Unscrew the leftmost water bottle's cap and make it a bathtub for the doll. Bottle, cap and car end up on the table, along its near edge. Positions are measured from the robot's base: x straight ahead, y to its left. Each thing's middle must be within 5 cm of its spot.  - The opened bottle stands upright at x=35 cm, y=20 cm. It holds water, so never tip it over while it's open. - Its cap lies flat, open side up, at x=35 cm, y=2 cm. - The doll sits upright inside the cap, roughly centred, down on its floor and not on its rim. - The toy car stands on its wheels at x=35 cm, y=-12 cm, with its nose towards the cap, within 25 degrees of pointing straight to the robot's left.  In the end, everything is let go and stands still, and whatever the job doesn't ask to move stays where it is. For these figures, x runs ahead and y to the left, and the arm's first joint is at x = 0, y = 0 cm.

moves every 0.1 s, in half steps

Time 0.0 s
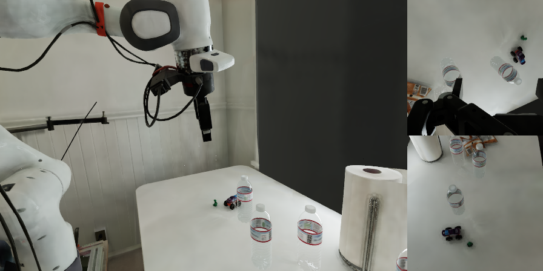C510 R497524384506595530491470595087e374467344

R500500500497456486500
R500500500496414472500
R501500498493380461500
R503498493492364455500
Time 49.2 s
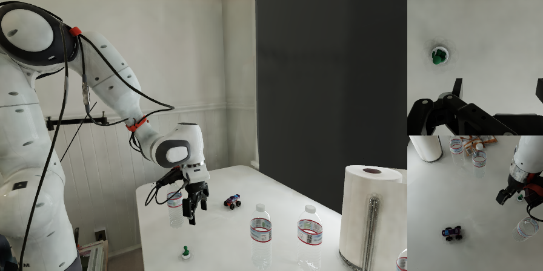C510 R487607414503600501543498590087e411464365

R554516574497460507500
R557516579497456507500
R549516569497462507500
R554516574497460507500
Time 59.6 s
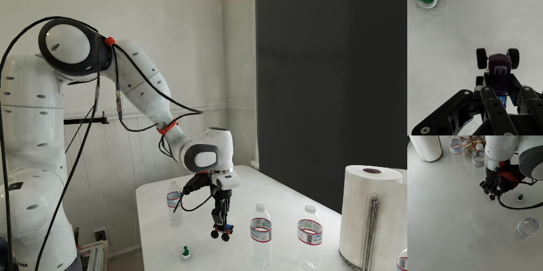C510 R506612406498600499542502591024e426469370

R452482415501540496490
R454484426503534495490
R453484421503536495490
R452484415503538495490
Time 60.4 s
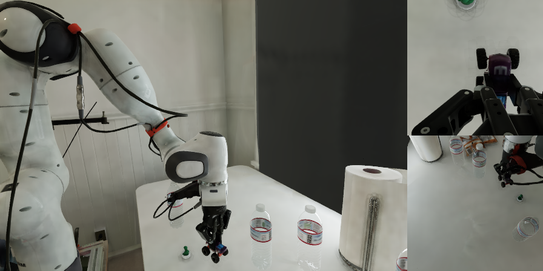C510 R498611384497600500573502568024e418465362

R455486420501534494490
R452486415499538494490
R456486426499532494490
R456494426499532494490
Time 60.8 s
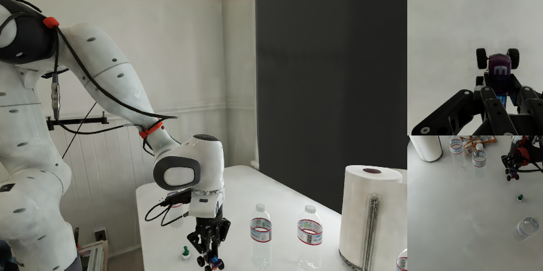C510 R494611372497600501584502554024e413464358

R459500431499528494490
R460504435499526494490
R466502452497518495490
R472510467497512495490
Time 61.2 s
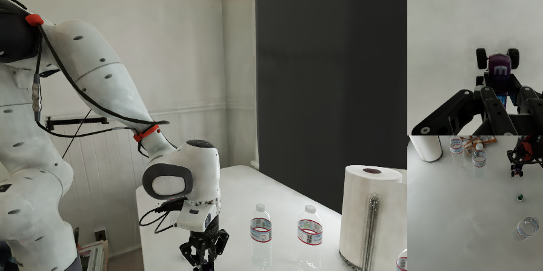C510 R491613364497600501591502542024e412464356

R477516481497508495490
R480520486499504494490
R483524488
R485524487497502497490
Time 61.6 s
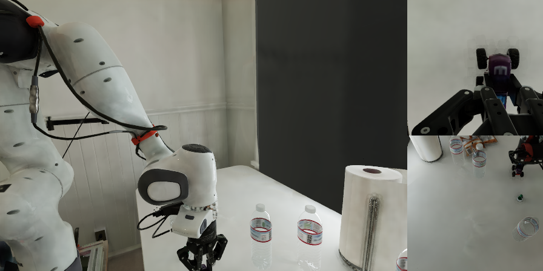C510 R490615362499600501592501539024e413464356

R487520489
R488518493
R488518494
R488520494
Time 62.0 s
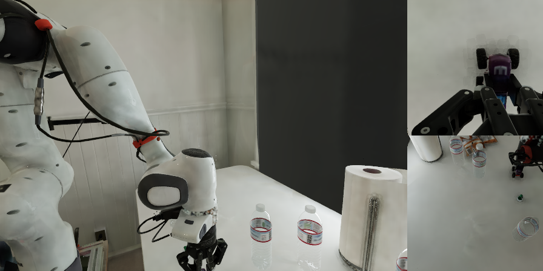C510 R490617362499600500592501538024e415465357

R489516496
R489512496
R489506498
R489502498
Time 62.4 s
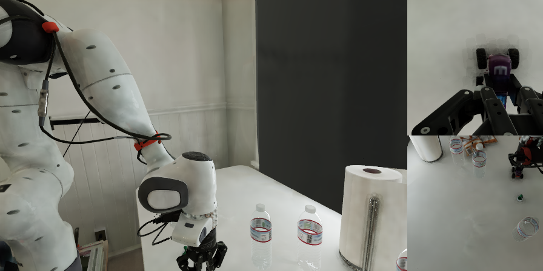C510 R490619361498600500592502538024e417465357

R491500498
R491500498
R489500498
R490500500
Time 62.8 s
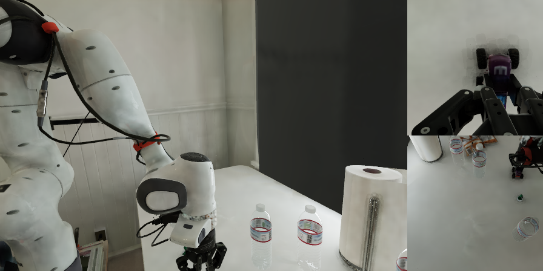C510 R490620361499600500592500538024e417465357

R492498502
R492498502
R492498502
R494498499
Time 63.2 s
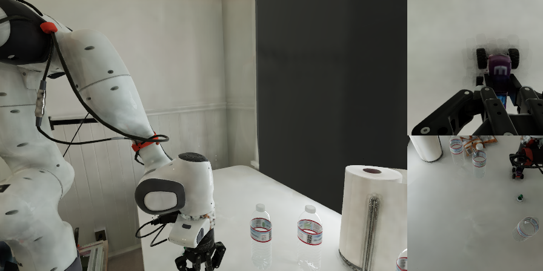C510 R489619361500600500592500538024e417465357

R496498499
hold
hold
hold
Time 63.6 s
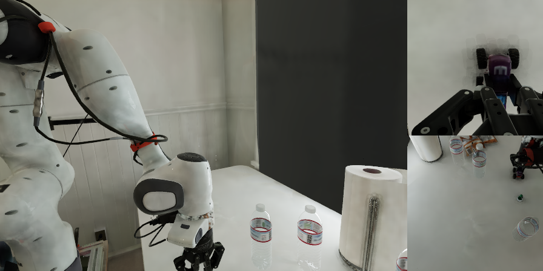C510 R488619361500600500592500539024e416465357

hold
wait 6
R502498501500500500531
R502500500500500500531
R502500500500500500531
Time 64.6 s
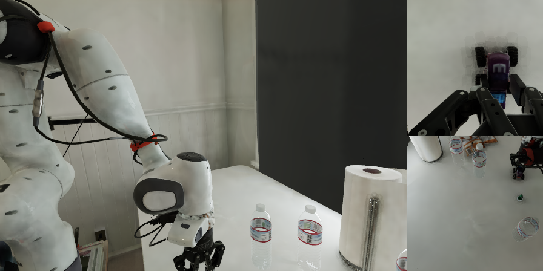C510 R488619361500600500592500539037e416465357

R502500500500500500523
R500500500500500500514
R500502500500500500505
hold
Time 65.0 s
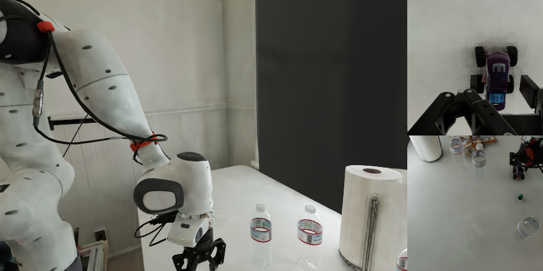C510 R489619361500600500592500539055e415465357

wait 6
R500492500
R500482500
R500458500
R500436500
R500394500
R498360499
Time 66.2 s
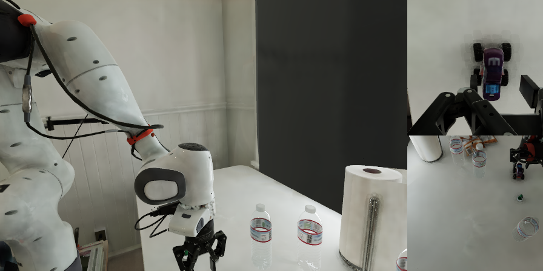C510 R489611361499600500592501539055e408464355

R496364499
R494382499
R489426498
R489464498
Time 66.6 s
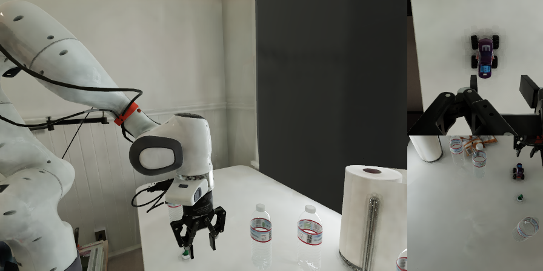C510 R490595361501600501592499538055e392463351

R490490500
R490502500
R492504500
R492504500
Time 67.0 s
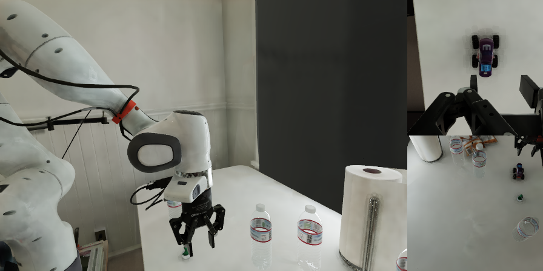C510 R489594361501600500592499538055e390463351

R494504499
R496502501
hold
hold
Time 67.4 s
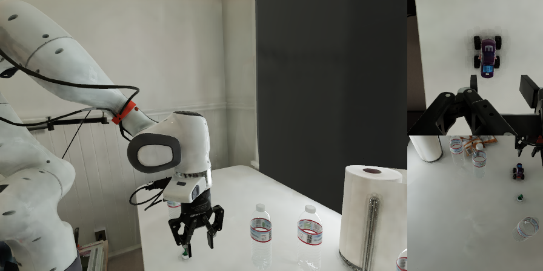C510 R488594361500600500592500539055e390463351

hold
hold
hold
hold
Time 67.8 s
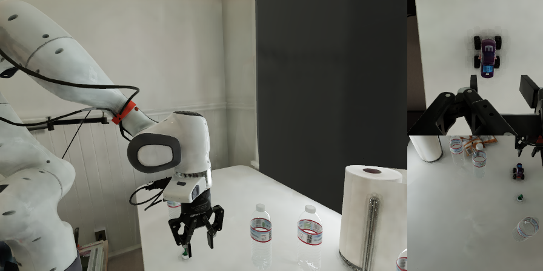C510 R488594361500600500592500539055e390463351

hold
hold
hold
hold
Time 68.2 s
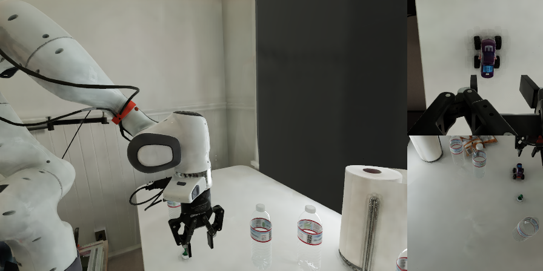C510 R488594361500600500592500539055e390463351

hold
hold
hold
hold
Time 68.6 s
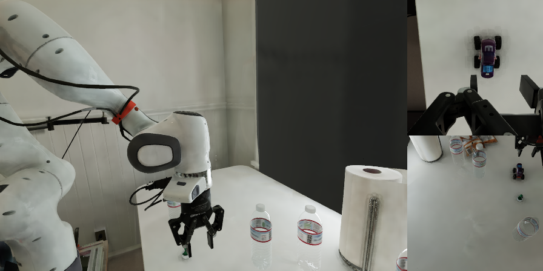C510 R488594361500600500592500539055e390463351

done
